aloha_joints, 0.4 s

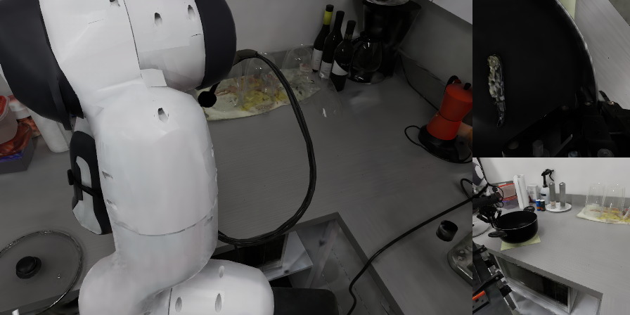R joints -2 9 29 -159 -36 166 -4, 311 208 84, 4 -3 -100, -92 39 -5, 4. Camera -176 -84 874, 69 2 -73, 3 -100 0
[-0.036, 0.165, 0.509, -2.771, -0.635, 2.899, -0.076, 0.05]

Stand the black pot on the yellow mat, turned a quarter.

[-0.027, 0.168, 0.508, -2.766, -0.642, 2.906, -0.063, 0.00]
